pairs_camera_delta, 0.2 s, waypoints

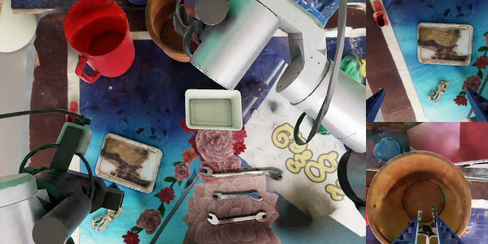R 34 -207 674, -15 -42 90, 98 -16 8, 24. L -183 105 649, 1 -9 100, 97 26 1, 103. Camera 848, 4 -10 -99

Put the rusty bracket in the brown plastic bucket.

R: position x=-22 y=-35 z=-2 rotation rx=+7.4 ry=-0.8 rz=-5.8 grip=-24 | L: position x=+0 y=+0 z=+0
